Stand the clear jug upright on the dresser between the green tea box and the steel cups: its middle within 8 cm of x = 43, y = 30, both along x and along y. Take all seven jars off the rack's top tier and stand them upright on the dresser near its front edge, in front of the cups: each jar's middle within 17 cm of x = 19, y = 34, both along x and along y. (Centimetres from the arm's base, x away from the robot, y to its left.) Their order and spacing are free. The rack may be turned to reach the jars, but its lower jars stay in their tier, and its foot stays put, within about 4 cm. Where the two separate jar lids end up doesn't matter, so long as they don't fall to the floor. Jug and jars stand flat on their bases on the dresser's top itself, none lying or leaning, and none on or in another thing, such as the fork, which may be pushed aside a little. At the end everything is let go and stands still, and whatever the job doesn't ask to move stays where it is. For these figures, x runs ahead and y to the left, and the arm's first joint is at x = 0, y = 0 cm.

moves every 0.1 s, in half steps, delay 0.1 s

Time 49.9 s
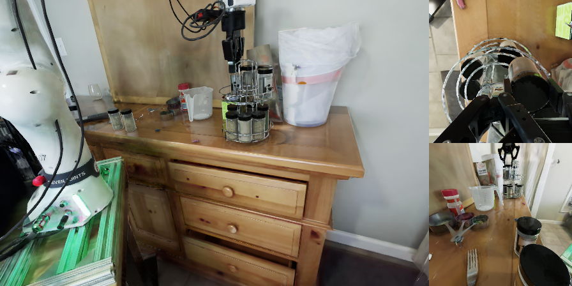C527 R516533443500600500544500590044e414441384

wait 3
R500450500
R500402500
R479360505
R459336509
R463378510
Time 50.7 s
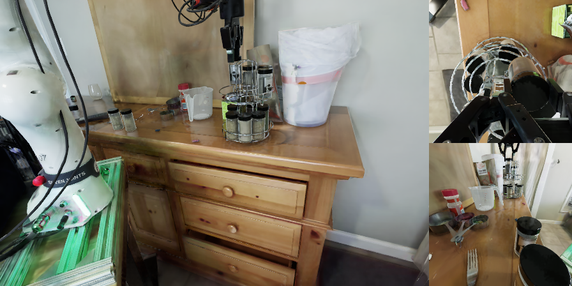C527 R514518443501600500544499590044e411441382

R475428508
R491474506
R501498506
R503504505497500507490
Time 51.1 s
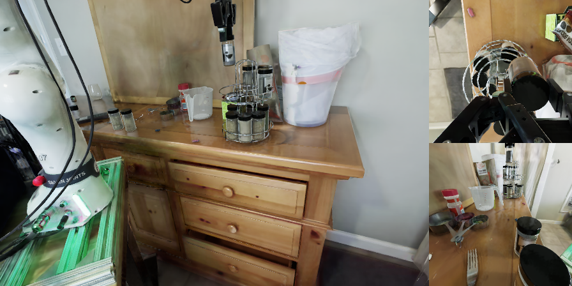C527 R510509443502600501544498590044e407440380

R504502507
R506498507
R508496508
R506496507
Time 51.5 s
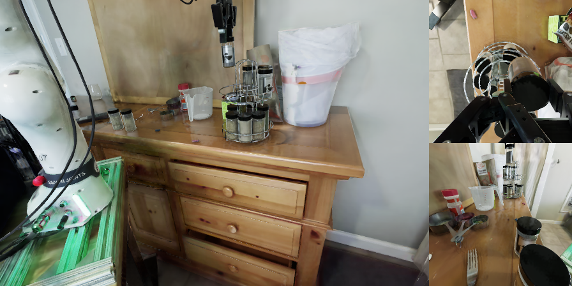C527 R511510443500600499544501590044e409440381

R501496504
hold
hold
hold
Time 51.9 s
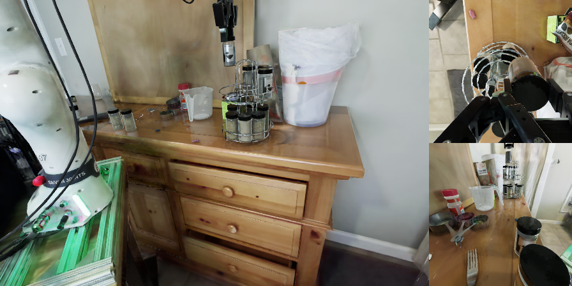C527 R511509444500600499544501590044e410440382

hold
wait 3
R495502503502496500490e493498497
R486506511502490500490e489498496
R474512522504480499490e485498495
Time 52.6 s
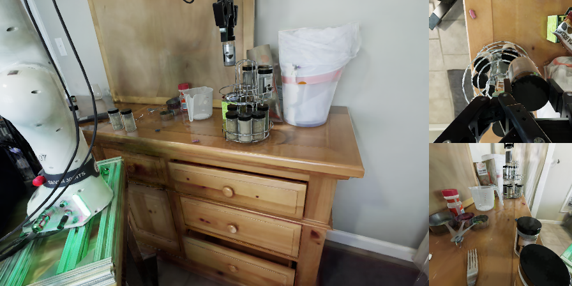C527 R511509444500600499543501590044e410440382

R457520536504466501490e478496495
R441528548506454501490e471496490
R427534557508442498490e462494488
R412540565507432496490e453494484
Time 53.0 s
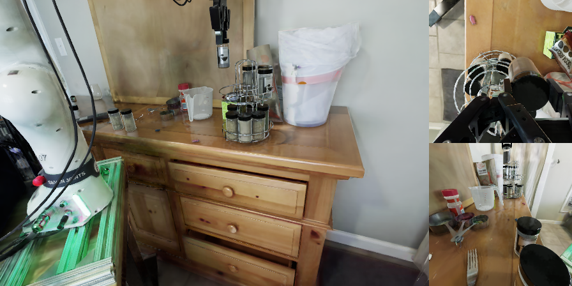C527 R505512450497600500530501595044e409440383

R397546568509422496490e447494481
R382552568509414496490e441494476
R371556564509408496490e439494473
R363562557511404495490e436496469
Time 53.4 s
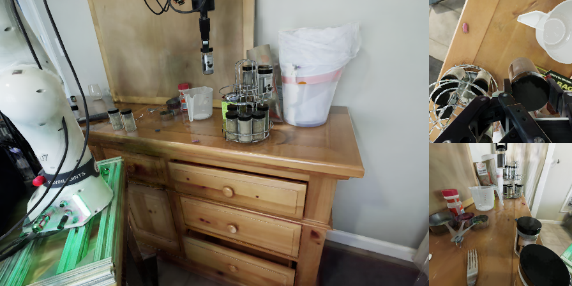C527 R490518462496600501492498600044e404440382

R358566551511400495490e435496465
R353570539511396495490e434498462
R352572527511394493490e433500458
R354574516510394492490e434502453
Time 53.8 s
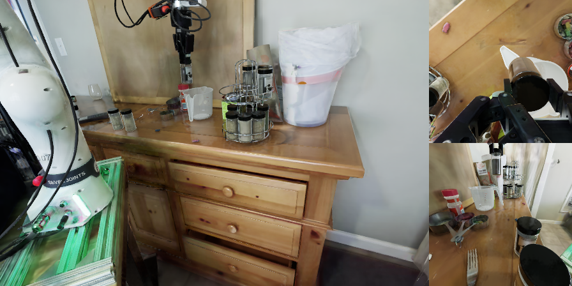C527 R465529473494600502439494579044e396439379

R357574503510394492490e434504451
R363574492508396492490e437506449
R371574482508398492490e439508446
R381572473508402492490e443508445
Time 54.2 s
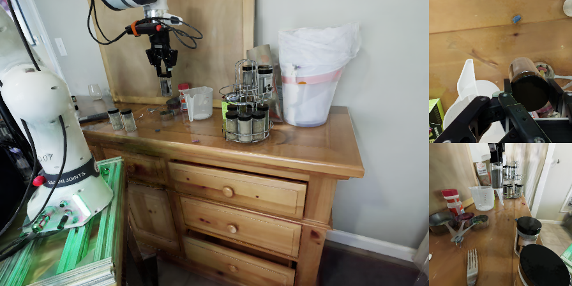C527 R443540475493600501408494538044e389440375

R394570466508406492490e445510445
R407568461508412490490e448512444
R419562459508418490490e452512443
R431556456508424490490e457512444
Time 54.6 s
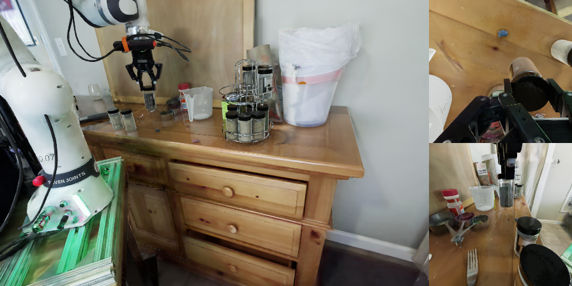C527 R427551471495600498400495494044e383441371

R443550457508432492490e461514447
R456542461508440492490e466512450
R468534466506450492490e471512455
R477526472506460492490e477510460
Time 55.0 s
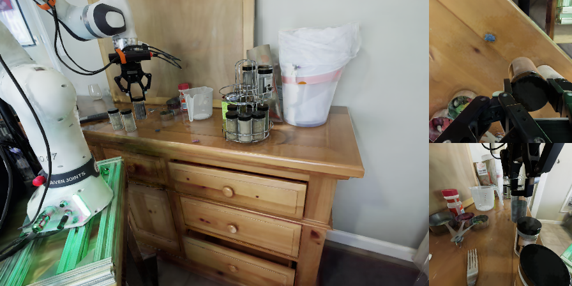C527 R418558465497600497407496464044e380442367

R486516483507470494490e480508468
R494508491509480496490e486508472
R499502496509488496490
R502500498509492496490
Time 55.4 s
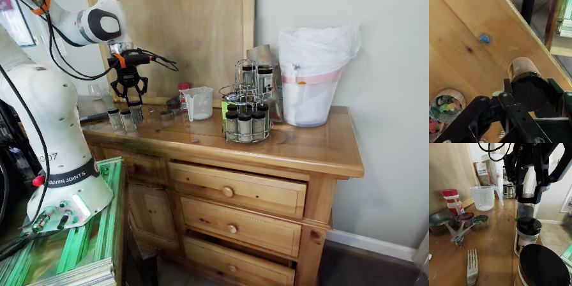C527 R417560463499600497410497456044e378442365

R500500500507492496490
R500500500507492496490
R500500498506494499490
hold
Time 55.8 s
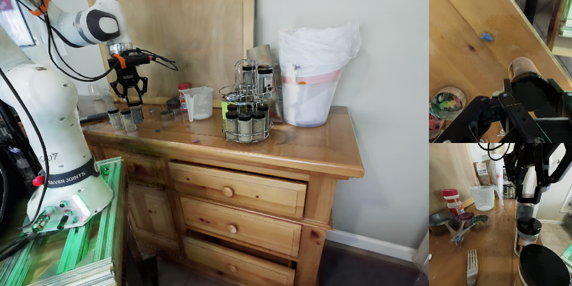C527 R416560463500600499412499453044e378442364

R502530498
R502558500
R500562500
R496552501
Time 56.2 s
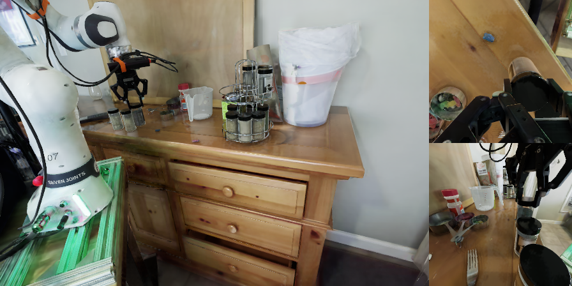C527 R417565462501600501412502453044e378442364

R495536507
R494520510498500502514
R494512512498500502514
R496508509498500502514
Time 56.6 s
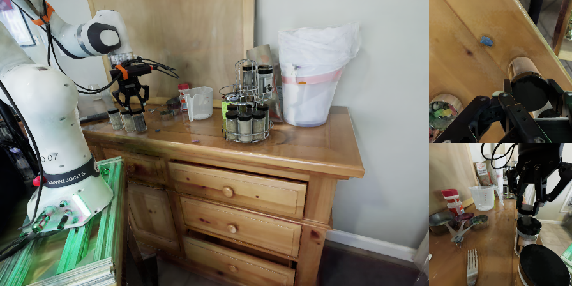C527 R417568462501600501412501453051e379442366

R495508507497500503508
R495458507
R495408507
R495410505
